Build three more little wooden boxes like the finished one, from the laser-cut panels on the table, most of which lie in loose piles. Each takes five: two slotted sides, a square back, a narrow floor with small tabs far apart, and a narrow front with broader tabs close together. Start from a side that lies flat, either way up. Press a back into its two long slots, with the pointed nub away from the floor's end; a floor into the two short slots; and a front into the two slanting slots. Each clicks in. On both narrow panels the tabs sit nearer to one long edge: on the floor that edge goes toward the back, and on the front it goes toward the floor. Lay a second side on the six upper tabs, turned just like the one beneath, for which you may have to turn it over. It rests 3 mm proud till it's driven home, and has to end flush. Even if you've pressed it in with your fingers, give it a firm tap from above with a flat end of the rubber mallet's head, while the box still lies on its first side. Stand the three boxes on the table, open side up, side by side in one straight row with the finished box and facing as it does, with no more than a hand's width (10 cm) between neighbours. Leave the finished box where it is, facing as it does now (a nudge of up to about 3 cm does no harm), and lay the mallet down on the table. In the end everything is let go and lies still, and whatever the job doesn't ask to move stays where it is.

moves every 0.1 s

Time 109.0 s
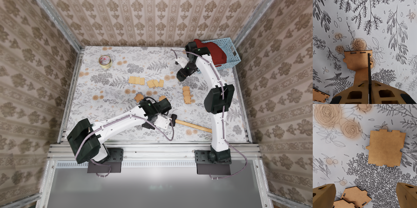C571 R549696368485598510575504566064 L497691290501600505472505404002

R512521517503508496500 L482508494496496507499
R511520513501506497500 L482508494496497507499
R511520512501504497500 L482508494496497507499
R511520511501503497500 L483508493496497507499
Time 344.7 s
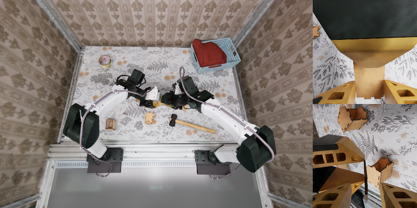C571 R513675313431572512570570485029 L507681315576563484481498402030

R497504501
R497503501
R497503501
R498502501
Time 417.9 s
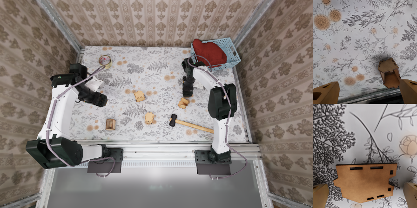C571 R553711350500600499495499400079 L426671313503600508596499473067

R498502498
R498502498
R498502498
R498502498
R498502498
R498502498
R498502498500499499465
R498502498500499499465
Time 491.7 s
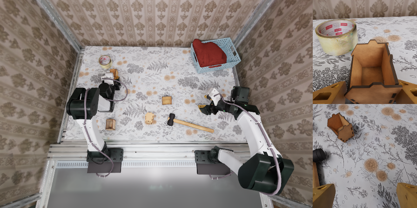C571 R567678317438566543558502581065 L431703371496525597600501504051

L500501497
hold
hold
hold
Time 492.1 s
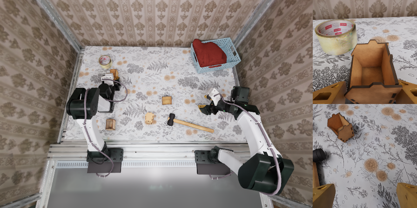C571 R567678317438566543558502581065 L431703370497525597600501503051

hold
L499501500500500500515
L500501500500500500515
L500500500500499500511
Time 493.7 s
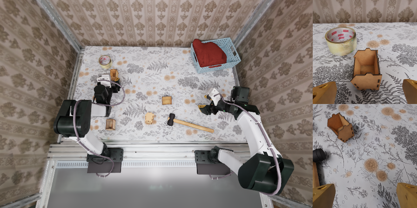C571 R567678317438566543558502581065 L434688362500529596600498501073

L572509503462516492500
L584533490451518493500
L585545470444518494500
L579540449442516497500
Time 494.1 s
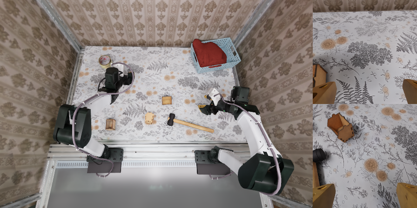C571 R567678317438566543558502581065 L457683367518552584598489486073

L573533436443514500500
L562528421443512504500
L553523410443511507500
L539515400444509511500
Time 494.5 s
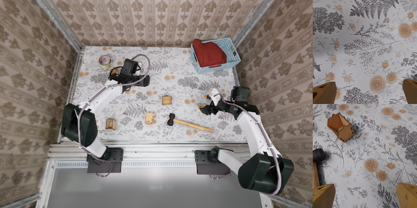C571 R567678317438566543558502581065 L484681352530583547595479477073

L529506395445507513500
L516500389447506517500
L507495387447505521500
L499499393449504525500
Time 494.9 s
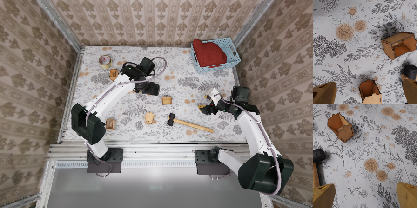C571 R567678317438566543558502581065 L496676327523597509595480476073

L495503402452503527500
L488525425457501527500
L483542445462500526500
L481545460470499522500
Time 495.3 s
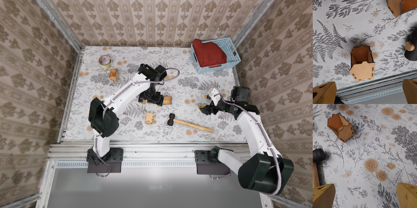C571 R567678317438566543558502581065 L498684312503597477597492478073

L483538467476499518500
L486519472483499512500
L487509473485500510500
L487506474486500509500
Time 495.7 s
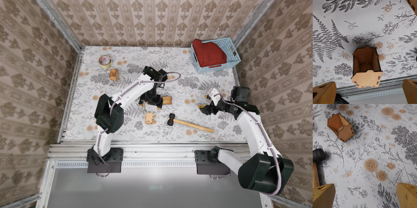C571 R567678317438566543558502581065 L497689310498596471598496480073

L488505475487500508500
L488505474487500508500
L488505475487500508500
L488504477488500508500
L490502481490501507500
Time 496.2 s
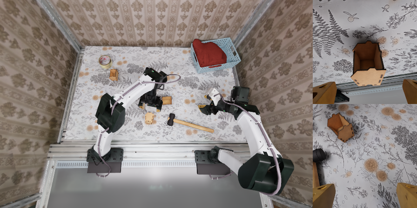C571 R567678317438566543558502581065 L495691307495593465598498480073

L492499486493500505500
L494497491496500503500
L496497495
L497498498
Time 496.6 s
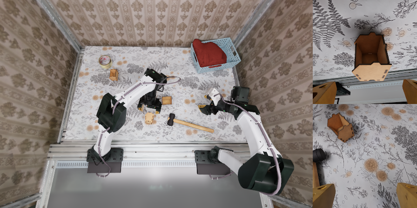C571 R567678317438566543558502581065 L494691304492592461598500480073

L498498499
L499498499
L499498499
L499498500
L499498500
L499498500
L499498500
L499498500
L499498500
L499498500
L499498500
L499498500
L499498500
L500505497500503500500
L500512494500505500500
L501512494501506500500
L503514497502506498500
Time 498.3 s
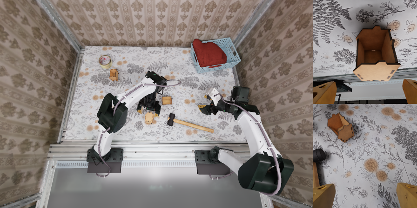C571 R567678317438566543558502581065 L492693301488589457598503478073

L506514502504505496500
L506514504505505496500
L508514507507504494500
L510514509508504493500
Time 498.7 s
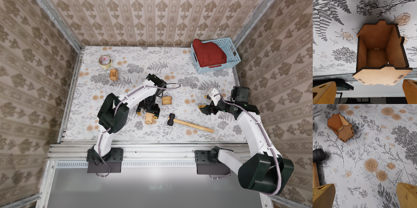C571 R567678317438566543558502581065 L491696297485588454597504477073

L510514509508504493500
L511511510508504493500
L511510510508504493500
L511508511508504493500
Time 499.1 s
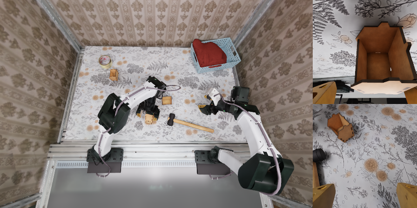C571 R567678317438566543558502581065 L490699296484587454597505476073

L510506512508503493500
L511504513508503493500
L510504512508503493500
L510504512508503493500
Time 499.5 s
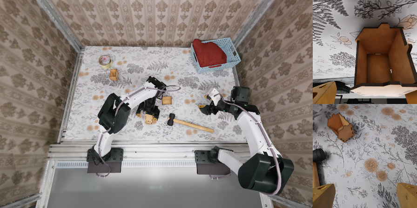C571 R567678317438566543558502581065 L491699296485588454597504476073

L510504512508503493500
L510503512508503494500
L508503510506502495500
L505503507504501497500
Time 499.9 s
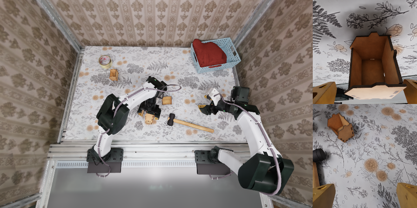C571 R567678317438566543558502581065 L493700298489591459597500474073

L502503504
L500501502
hold
hold
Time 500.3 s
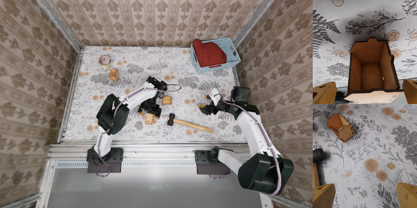C571 R567678317438566543558502581065 L493700299490591461596500474073

hold
L499499499500500501468
L499499500500500501468
L499499499499500501484
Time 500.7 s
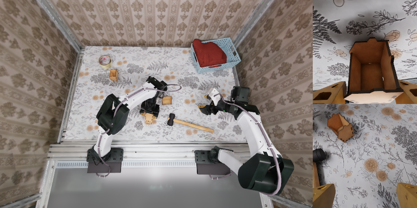C571 R567678317438566543558502581065 L493700299489591461596500474050

L499499499499500500492
L499499499499500500492
L499499499499500500492
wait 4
L499493499
L499488499
L499469499501500500490
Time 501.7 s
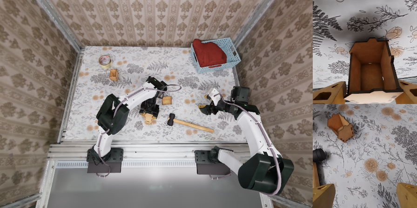C571 R567678317438566543558502581065 L493699299488591460596500473050

L501452501502500498490
L504439512512500490490
L505434521520499483490
L495457541528497479490
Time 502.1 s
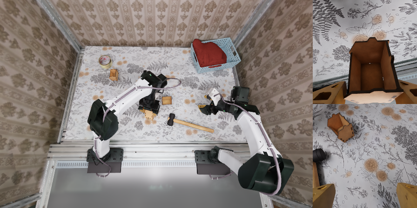C571 R567678317438566543558502581065 L494681301500596472596492472050

L488481563534495478490
L476507580538492480490
L473519589542491482490
L470515591546492484490
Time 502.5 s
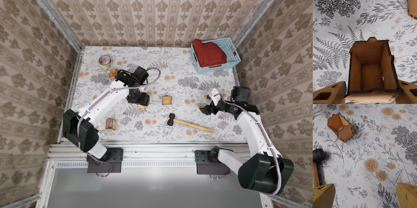C571 R567678317438566543558502581065 L481682316516599502597485479050

L467504593551492485490
L459492590555491489490
L451485586557490492490
L443478575558488497490
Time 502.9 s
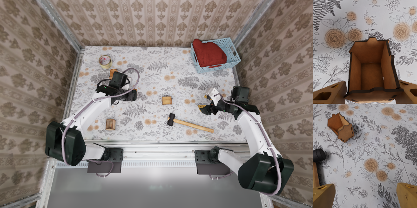C571 R567678317438566543558502581065 L463689332520589541598485485050

L436471567560486500490
L433465553560485504490
L430459543560484506490
L443470532552486507490
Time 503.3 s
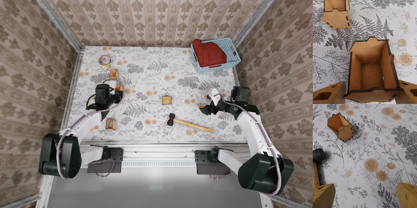C571 R567678317438566543558502581065 L441693338507568573600495496050

L454482525545489506490
L472494521535493504490
L484505520527496503490
L492501520522498502490
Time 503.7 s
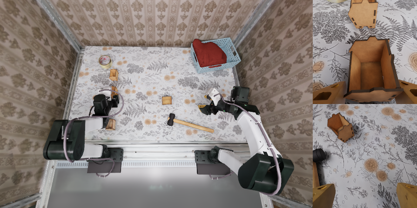C571 R567678317438566543558502581065 L433702338499554584600499502051

L495495519520498501490
L495499511514498500490
L495503506510498500490
L495501503507498500490
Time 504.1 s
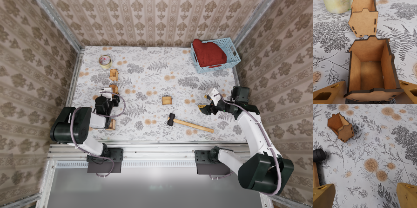C571 R567678317438566543558502581065 L433704341499545589600500502051

L496500502505498500490
L495500501503498500490
L495500501503498500490
L495500501503498500490
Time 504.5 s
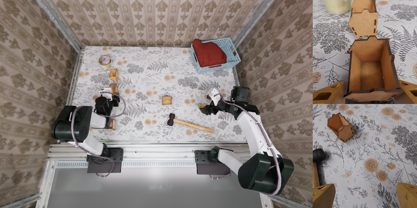C571 R567678317438566543558502581065 L433704341499544590600500501050

L496500501503498500490
L496500500502498500490
L496500500
L496501500
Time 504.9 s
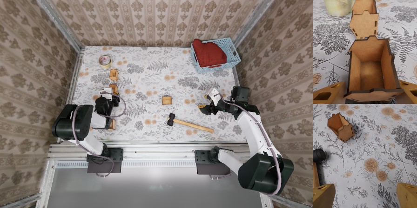C571 R567678317438566543558502581065 L433703342498542591600500502050

L497500500
L497501500
hold
hold
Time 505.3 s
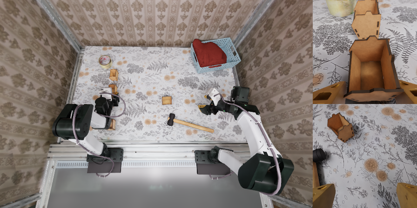C571 R567678317438566543558502581065 L432703342497541591600500503050

hold
hold
hold
L501500499500500500515
L501501499500500500515
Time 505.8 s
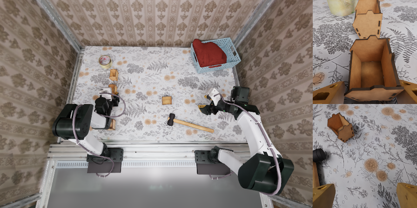C571 R567678317438566543558502581065 L432704341496543590600500504059

L501500500500500500511
L503494503
L503491505504502499500
L503491505504502499500
L503491505504502499500
L503491505504501499500
L504489498504501499500
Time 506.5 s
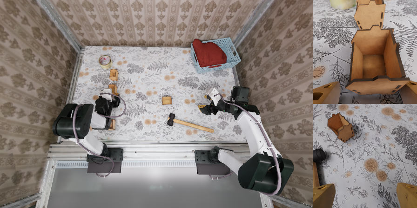C571 R567678317438566543558502581065 L431706340496544590600501505064

L506486491504501499500
L506485472498501499500
L505483457493500500500
L517471474490501496517
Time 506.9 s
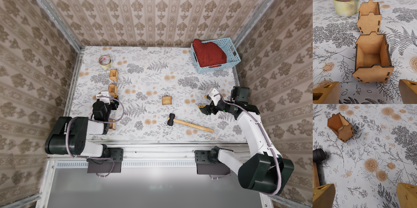C571 R567678317438566543558502581065 L432697334496541591600500504068

L528467496486502492517
L546482515476503489508
L557496522469503488500
L566513515463502490500
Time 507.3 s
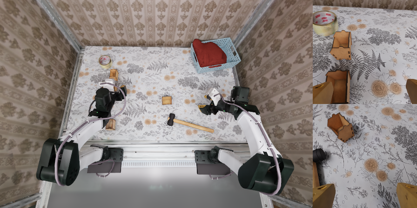C571 R567678317438566543558502581065 L449681343509548587599488497081

L567522506461500493500
L568523497462498497500
L568519491465497499500
L568517482467496502500
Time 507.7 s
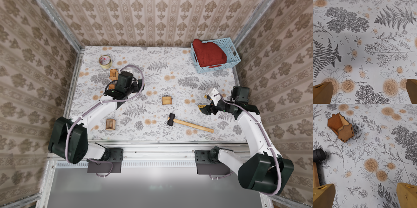C571 R567678317438566543558502581065 L475682349517571568598479497081

L566518475469495505500
L563519466470494509500
L559520459472494512500
L552520452475494515500
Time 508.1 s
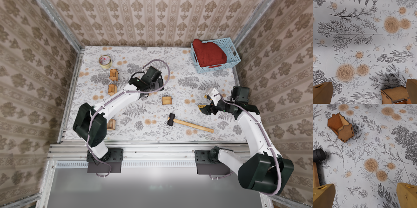C571 R567678317438566543558502581065 L503683344517585549598480501081

L545520448477494517500
L534520449481494517500
L524520452484494518500
L511522461488495517500
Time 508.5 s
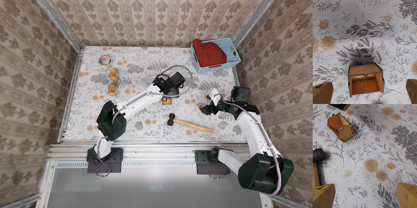C571 R567678317438566543558502581065 L521687332510593536599488504081

L504522470491496515500
L494517479494497513500
L489511486496497511500
L489506490497498509500
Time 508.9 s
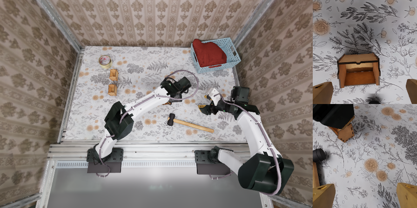C571 R567678317438566543558502581065 L524691328504595532600493507081

L491504492498499508500
L492505492498500508500
L492506492498500508500
L492506492498500507500
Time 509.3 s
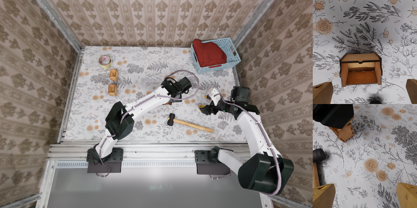C571 R567678317438566543558502581065 L523691327501595531600496508081

L493505493498500506500
L495502496499500504500
L497500498
hold
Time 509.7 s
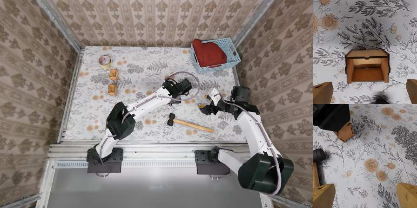C571 R567678317438566543558502581065 L521692326497595530600501508081

hold
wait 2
L500507503
L500514506500501498500
L500514506
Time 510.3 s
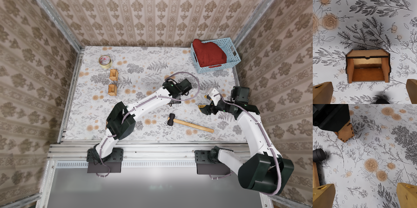C571 R567678317438566543558502581065 L521692326497595530600501508081

L498519507
L499519507
L498520506
L497519507
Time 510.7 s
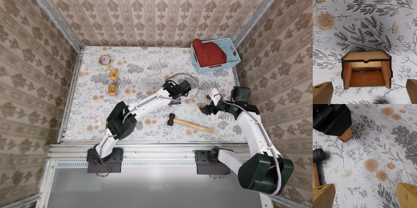C571 R567678317438566543558502581065 L522696326497595531600500508081

L496519507
L496518508
L496516507
L496516507
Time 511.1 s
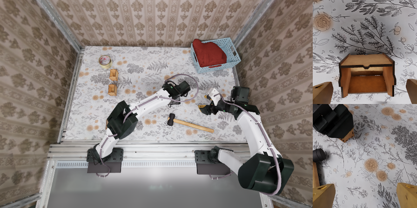C571 R567678317438566543558502581065 L522698327497595531600500508081

L495516506499500500500
L495515505
L494513505
L495512505
